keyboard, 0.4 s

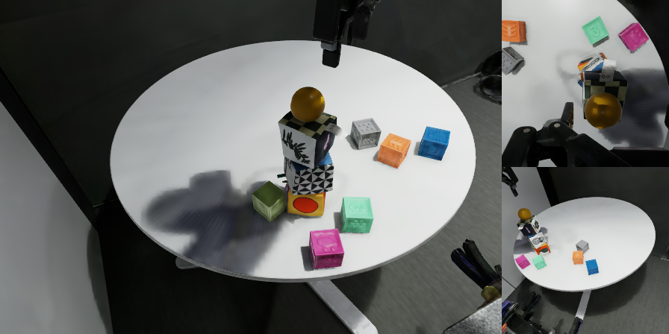R 115 230 443, 0 100 0, -59 0 -81, 84. Camera 604, -6 71 70, 100 8 0

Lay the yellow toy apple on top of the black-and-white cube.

> d1 r1
